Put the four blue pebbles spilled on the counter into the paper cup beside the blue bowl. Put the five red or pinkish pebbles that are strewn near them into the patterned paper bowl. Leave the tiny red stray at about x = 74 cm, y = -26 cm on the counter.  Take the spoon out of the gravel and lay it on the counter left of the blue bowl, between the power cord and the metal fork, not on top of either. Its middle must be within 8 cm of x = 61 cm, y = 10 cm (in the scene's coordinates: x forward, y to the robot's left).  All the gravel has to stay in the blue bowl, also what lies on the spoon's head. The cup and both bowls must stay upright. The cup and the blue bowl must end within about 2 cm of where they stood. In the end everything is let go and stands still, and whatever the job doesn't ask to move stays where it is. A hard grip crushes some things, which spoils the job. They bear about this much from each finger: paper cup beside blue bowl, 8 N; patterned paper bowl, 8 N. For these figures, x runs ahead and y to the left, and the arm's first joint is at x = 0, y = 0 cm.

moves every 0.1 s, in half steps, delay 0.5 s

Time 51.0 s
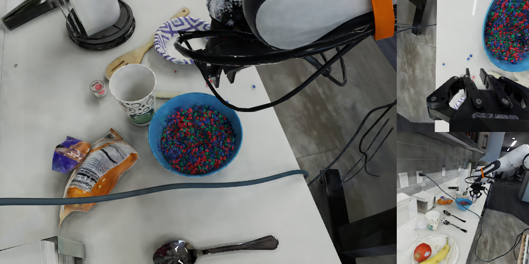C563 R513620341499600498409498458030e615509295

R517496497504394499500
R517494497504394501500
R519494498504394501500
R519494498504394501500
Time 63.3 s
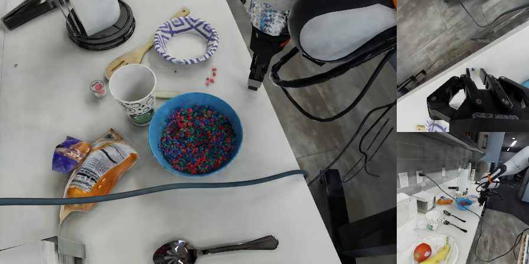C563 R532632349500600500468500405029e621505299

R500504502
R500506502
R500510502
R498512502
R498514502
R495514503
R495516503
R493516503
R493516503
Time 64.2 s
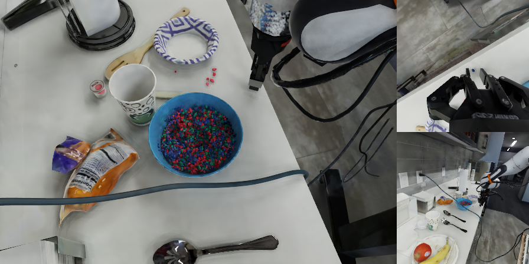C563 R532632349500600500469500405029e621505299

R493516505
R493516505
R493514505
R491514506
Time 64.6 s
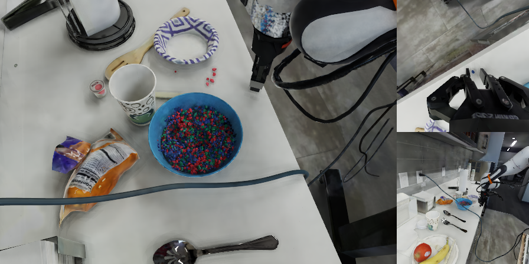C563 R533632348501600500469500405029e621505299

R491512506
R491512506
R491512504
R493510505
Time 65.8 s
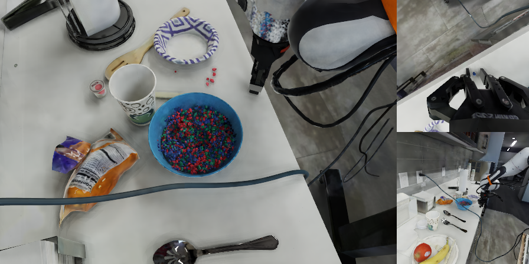C563 R533635349500600500469501405029e620506299

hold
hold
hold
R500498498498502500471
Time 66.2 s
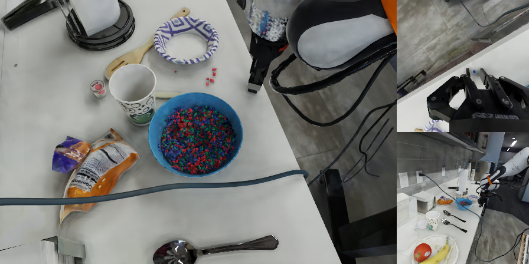C563 R532635349500600501469501405029e620506299

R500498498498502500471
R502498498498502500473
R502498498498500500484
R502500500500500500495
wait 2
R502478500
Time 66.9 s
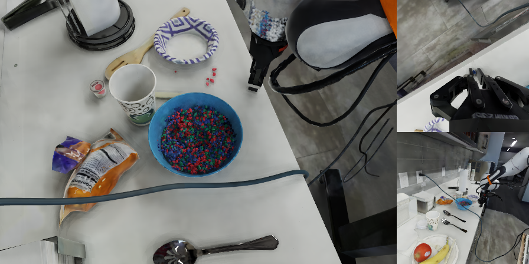C563 R532635349500600500468500405006e620506299

R502456500
R486414497
R475376493501498504496
R434366482504498509496
R400372469507496514496
R370392459509494516496
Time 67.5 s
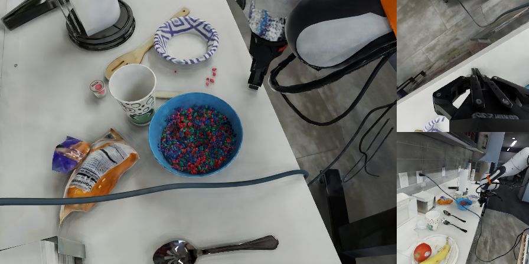C563 R532634349500600500468500405005e621506299

R354410453509492516496
R344426455509494514496
R337436460509494514496
R330452461509494514496
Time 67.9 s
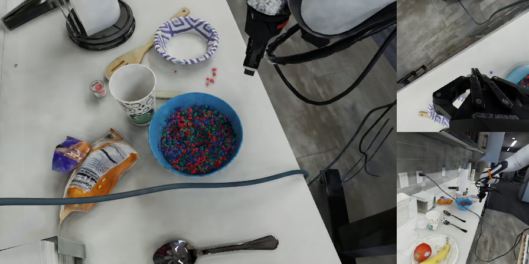C563 R525619348497600499469498405005e623504298

R327464460507494514496
R344492463508496510496
R359514469507498508496
R393554486507500506496
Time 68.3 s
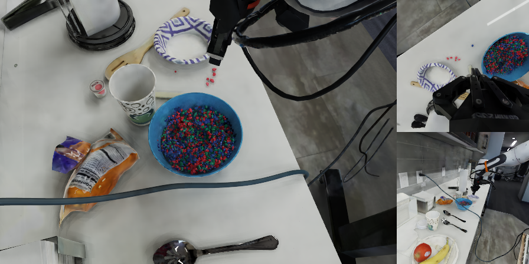C563 R502601338485599502473498404005e619506295

R418584499505500503496
R443594511
R452588515
R461564512505500503496
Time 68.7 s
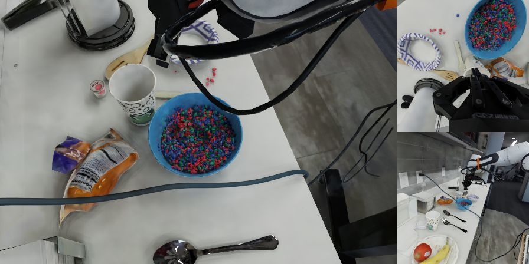C563 R482596331479598503476498403005e610513295

R467542511505500505496
R474520509503502505496
R480506508503502505496
R484498507503502505514
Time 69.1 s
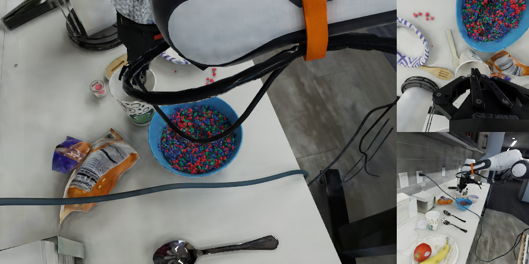C563 R473607329479598503477498403005e601523295

R487496505503500505508
R489498504503500505507
R489500504
R491502502
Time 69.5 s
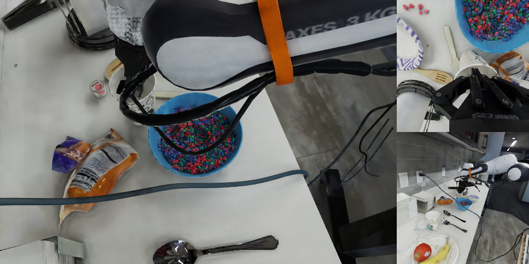C563 R470615330479598504476499403005e597528296

R493504503
R496504501
hold
hold
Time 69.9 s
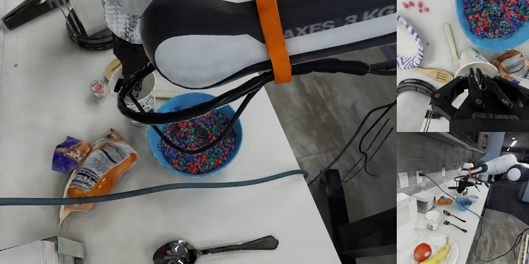C563 R469614331478597504476499403012e597528296

hold
hold
hold
R506478499
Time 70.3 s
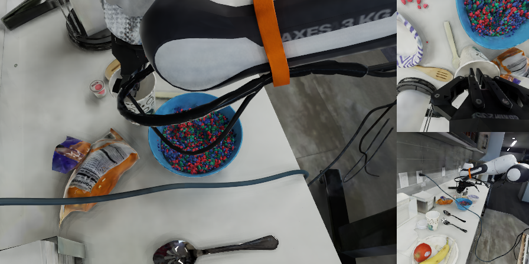C563 R468615331477597505476499403012e597529296

R511458498
R523420497
R538386494499498496500
R567392500498486491500
R590412509498474489500
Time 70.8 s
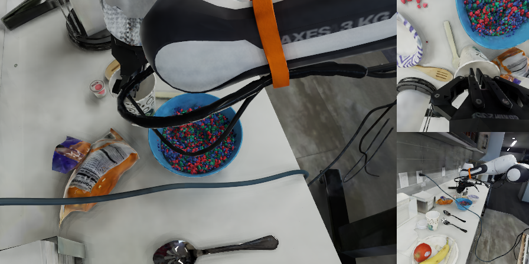C563 R468615331477597505476500403012e597528296

R620456523499454485509
R643494532498438481509
R655522528496428479511
R659534521496422479500
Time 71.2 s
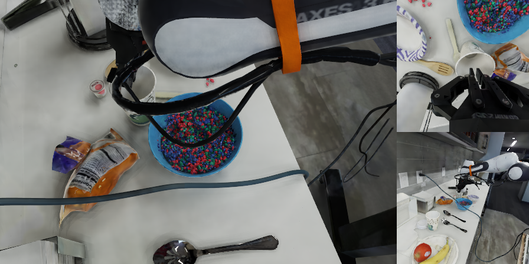C563 R468605331475597506477500403012e599526296

R651546503496418479505
R643554489498416481500
R634564477500414482500
R628570476504414482500
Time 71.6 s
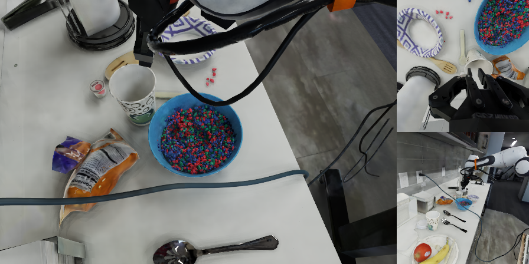C563 R479597336480598503497503400022e606517298

R617578475505418485500
R607584477506422489500
R581592476506440493500
R558598475503458496500
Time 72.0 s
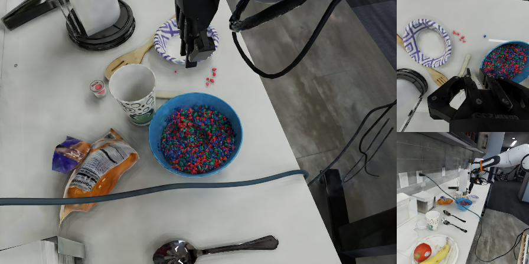C563 R497605341490599498535502406027e613512300

R537582477500476498500
R522566482500486500500
R514542491500490500500
R511524496500492502500
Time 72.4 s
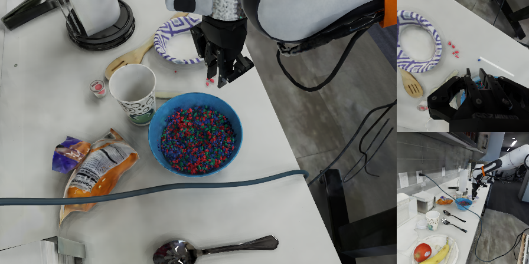C563 R511621338500600499571500430027e615510300

R511512498500494502500
R513508499
R513506499
R513508499
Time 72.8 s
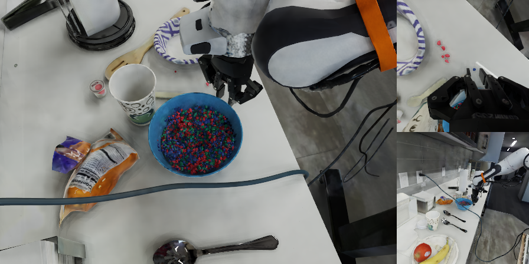C563 R515631336501600500576499435027e614511300

R513508499
R513508499
R513506499
R513506499
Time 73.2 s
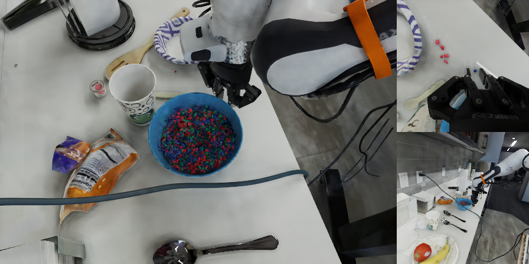C563 R514633335500600500577500436027e613511301

R513504499
R513504499
R510500500
R508496500
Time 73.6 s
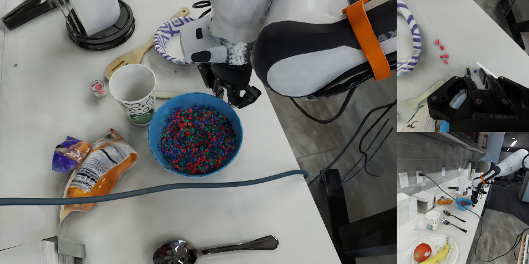C563 R514634335500600500577500436027e613512301

R508496502
R506496501
R506496501
R502496498
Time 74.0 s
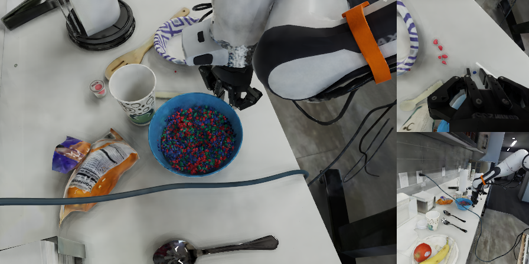C563 R515635335500600500578500438027e613512301

R500496498
R498496498
R496498497
hold
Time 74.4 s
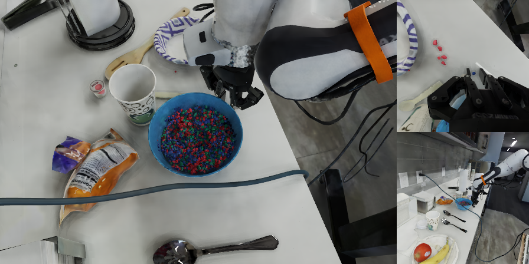C563 R516635335500600500578500438027e614511301

hold
hold
R498502500
R498504500
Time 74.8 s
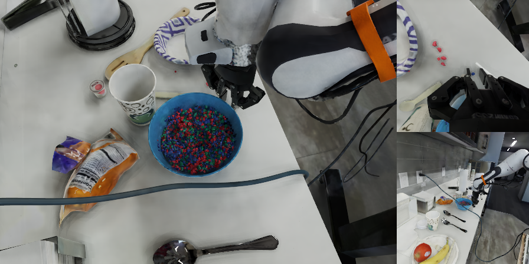C563 R516635336500600500578500438027e614511301

R498504500
R498504500
R498504500
R498504500
R498504500500500498473
R498504500500502498473
R500504500500502500476
R500504502500502500487
R500504502500502500495
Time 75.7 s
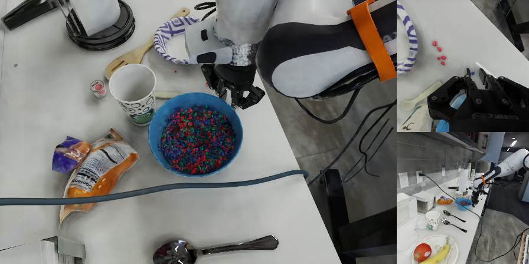C563 R516635335500600500578500438027e614511301

R498504502500502500495
R498504502500500500495
R498504502
R498504502
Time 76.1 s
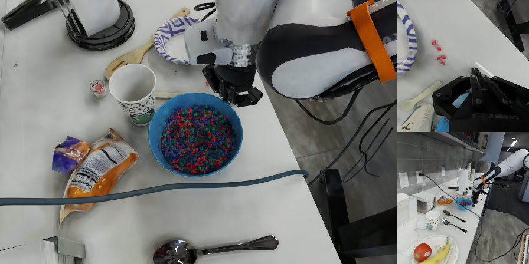C563 R516635335500600500578500438006e614511301

R498502502
R498502502
R498502502
R498502502
R498502502
R501482504
R503462507
R501422513498506500495
R501382516498512500495
R485364511493534503495
R468362506491554506495
R453376500490570510495
R442394496489578512495
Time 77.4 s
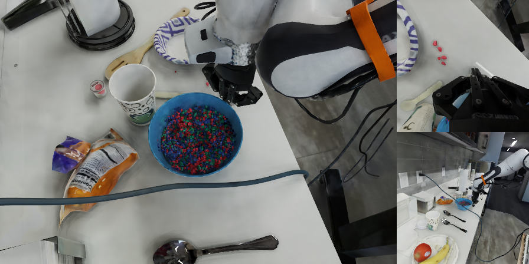C563 R516634336500600500578500437006e614511301

R434408492489584512495
R431414490489584512495
R416422482491582512495
R403430478494580511495
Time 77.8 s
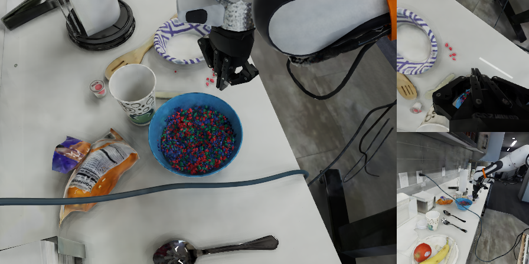C563 R511618339496600498566501425006e617508300

R385446466496574511495
R372460459498568510495
R377488462498556508495
R386510470501544504495
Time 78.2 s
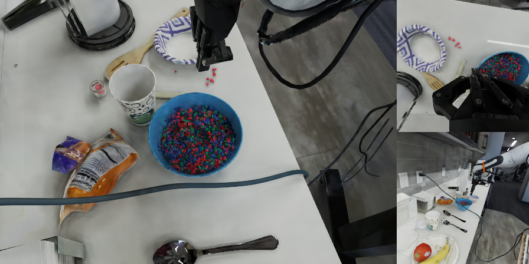C563 R499604339485599497524501403006e616509298

R414544490504530501495
R437568507504518499495
R459574518505510497495
R468568524504506499495
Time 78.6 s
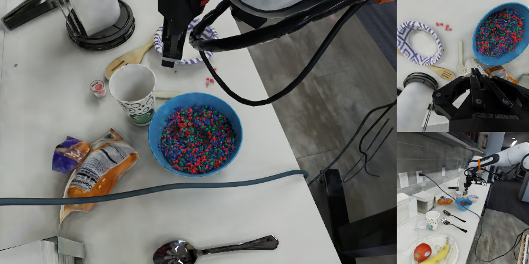C563 R482598332477597501489499401006e609514296

R477544520504504499495
R483524515
R487502512
R492488511
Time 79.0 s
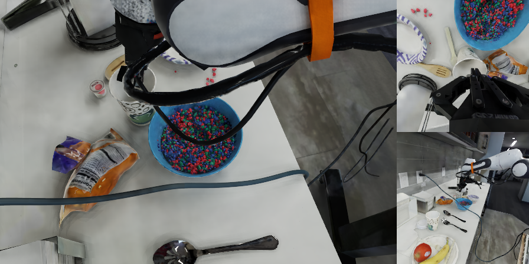C563 R471608328477597503478498402006e601523295

R496482511504504503514
R498480510504504501507
R500482510502504500507
R502484509
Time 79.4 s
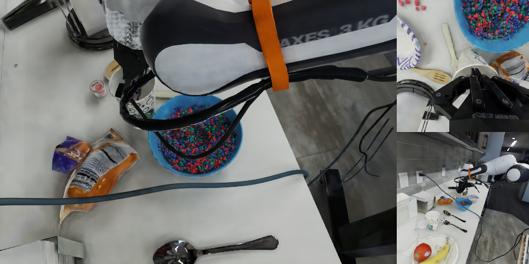C563 R469617330478597504478499403006e597529296

R505490505
R507494504
R508498500
R509498498
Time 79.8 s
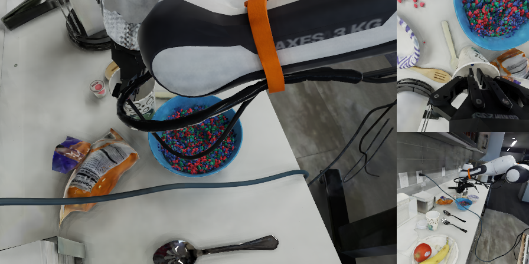C563 R467616330477597505476499403012e596530296

R507498495
R505496495
R503496496
R503496496
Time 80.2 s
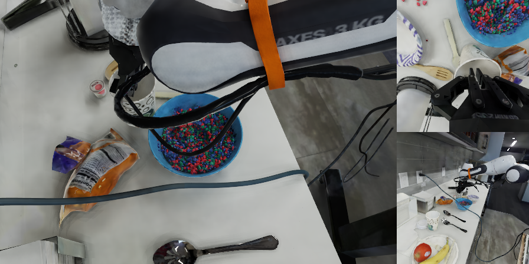C563 R467615331476597506476500403012e596530296

R503498496
hold
hold
hold
